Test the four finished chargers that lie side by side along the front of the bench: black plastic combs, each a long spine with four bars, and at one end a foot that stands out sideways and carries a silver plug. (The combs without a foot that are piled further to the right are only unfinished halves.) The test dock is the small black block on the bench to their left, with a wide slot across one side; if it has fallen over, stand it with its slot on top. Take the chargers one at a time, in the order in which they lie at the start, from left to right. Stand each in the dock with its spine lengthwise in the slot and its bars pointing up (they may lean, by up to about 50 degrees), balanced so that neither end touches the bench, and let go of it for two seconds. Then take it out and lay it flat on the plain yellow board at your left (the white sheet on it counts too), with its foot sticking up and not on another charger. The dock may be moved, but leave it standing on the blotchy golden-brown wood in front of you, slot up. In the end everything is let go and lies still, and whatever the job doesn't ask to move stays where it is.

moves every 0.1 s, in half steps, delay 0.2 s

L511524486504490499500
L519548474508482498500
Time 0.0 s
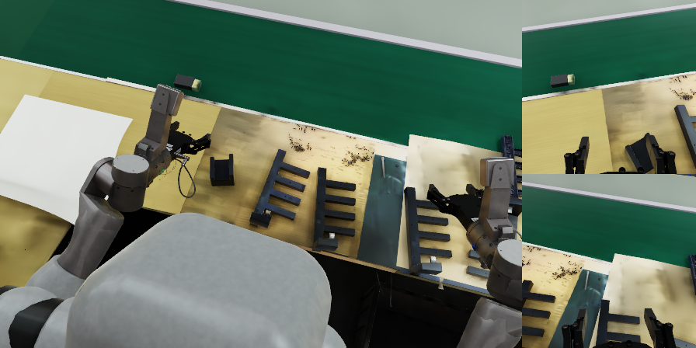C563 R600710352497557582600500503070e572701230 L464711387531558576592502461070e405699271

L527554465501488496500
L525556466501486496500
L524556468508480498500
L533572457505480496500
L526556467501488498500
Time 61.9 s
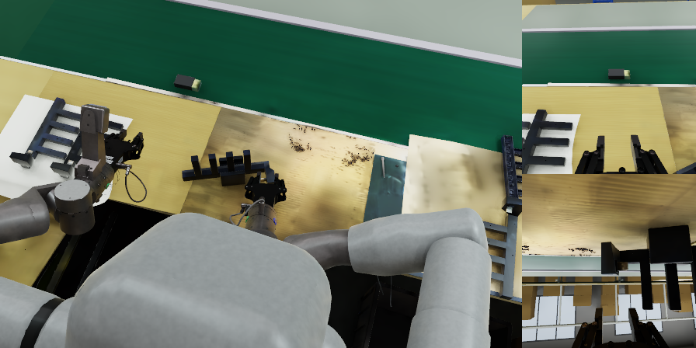C563 R508726367509551586401499511031e574657305 L429717388518547587598500480031e367637293

R547486503499510496500
R549494498496514499500e504458507 L519498492502494499500
R562500490492520502500 L537500485504490499500
R571498492492520502500 L556504477503494497500
R553500495496514501500 L537504485
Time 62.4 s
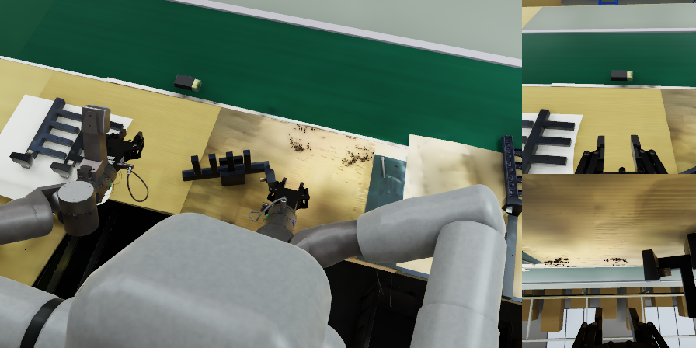C563 R523728364522558578404499527031e576646307 L430716387514545588599501484031e368639295

R553500495496516501500e512470499 L543504483502494499500
R563502488492520502500e518466497 L554502478504488499500
R572496491492520502500 L578504469503490497500
R551498496495514504500 L552504479501494498500
R551500496495516504500 L553504480501494498500
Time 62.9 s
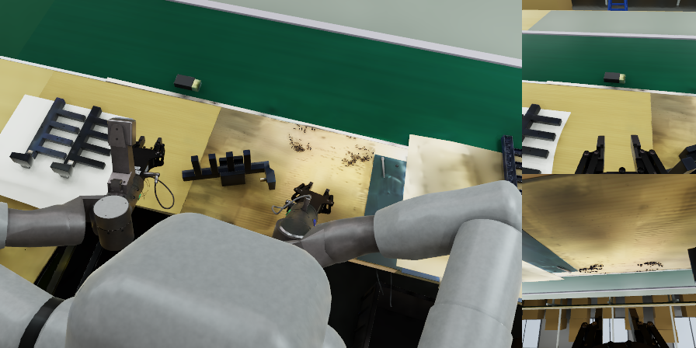C563 R539730361533564570410499543031e580640306 L442716383507542591600501492031e374647305

R562502490493520504500e520470490 L556502477504488501500
R576502488493524504500e525464486 L576502474506490498500e541662440
R551494498499514502500 L546508480501492498500
R551498496497514503500 L531516478499484498500e543674362
R561502488493520506500 L540520474500480500500e583676351
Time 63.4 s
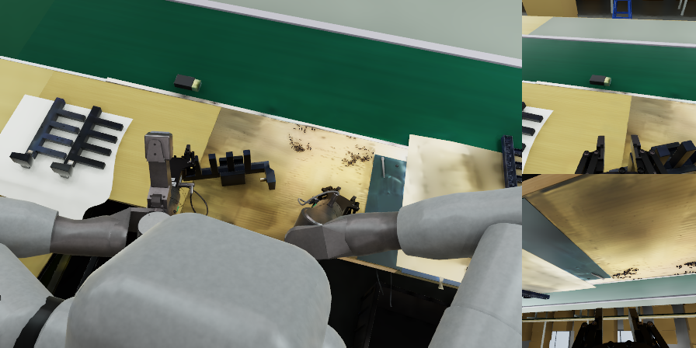C563 R553731358541569560418499557031e587636303 L458714378503537593600500497031e385665308

R574500489492524507500e534480475 L553526466499478498500e615654360
R549498496495516504500e516476489 L528528473494484495500
R548496501499514502500 L536526481497490497500
R557500494495520506500 L550518487502490501500e583546457
R564502492496522507500 L563526482500492500500
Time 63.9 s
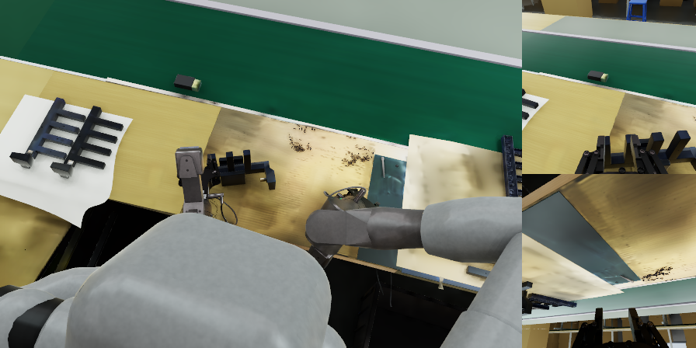C563 R567732355546574549427500568031e594633298 L469716373492535593600500509031e402696283

R545498497497516505500 L542522488
R540500495497514505500e514488485 L529518494
R534498496499512504500e513486488 L522516498e543514460
R537496498499512502500 L521516500e546514451
R529498498499510502500 L511524495496496499500
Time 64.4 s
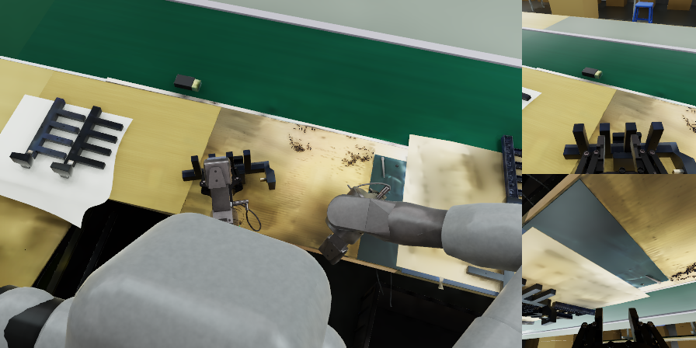C563 R578733352549578539438500578031e599632293 L480719370488533594599499513031e417703277

R521498502499508502500 L508516498
R517498501499506502500 L508510500
R515498502501506502500 L509508502e531504462
R515498500501506502500 L508508500e536504452
R515498500501506502500 L503518495
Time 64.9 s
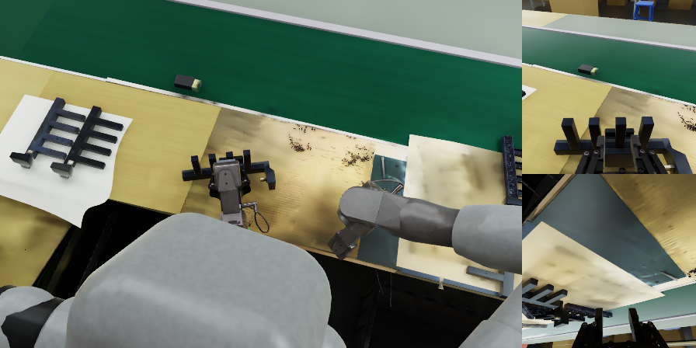C563 R584734351550580534443500582031e601632291 L484721370487533594599499514031e424705271

R514498498499504502500 L503514497
R510498499 L504508501
R505498503 L501504502e511500488
R501496504 Le509500487
R501496502 L498506499
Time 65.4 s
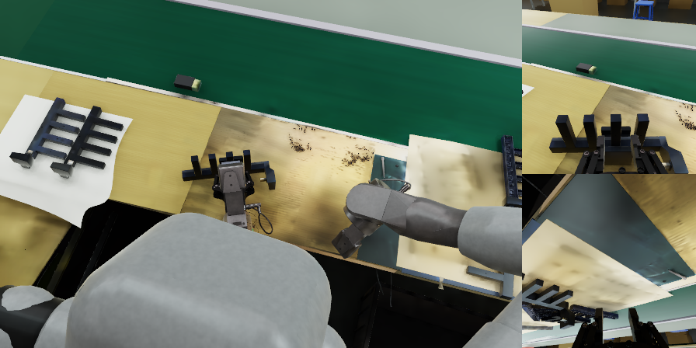C563 R587734350550580532446500584031e603632290 L485723370487533593599499514031e429706265

hold
hold
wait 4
R516504497499510504500 L497528511501500502500
R533506492498518507500 L492556523
R532504495497514505500 L492548521499500504500
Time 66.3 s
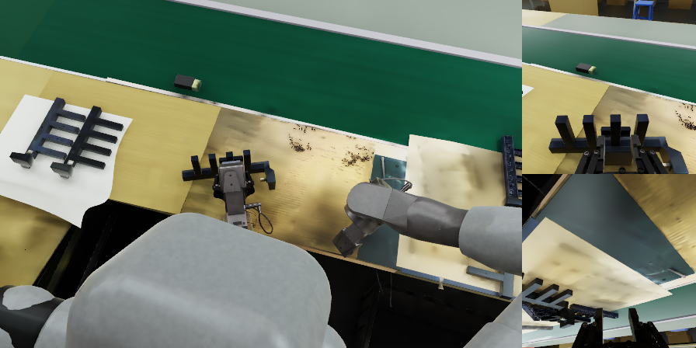C563 R587733351550581531447500585031e603631289 L485724370487534593599499514031e430706264

R541508490496518507500 L489540528
R559510487495528510500 L493542540499500502500e513502517
R575510484495534512500 L489534541e512502519
R571510486496534514500 L492518536
R570512484496534514500 L496504522502500499475
